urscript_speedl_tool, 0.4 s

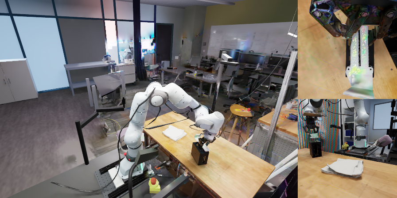R 446 822 942, -5 96 26, -98 0 -19, 42. Camera 1000, 0 40 92, 100 0 0

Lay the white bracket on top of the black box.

speedl(in_tool([0.005, 0.002, 0.022, 0.00, 0.00, -0.01]), a=5)
rq_move(250)
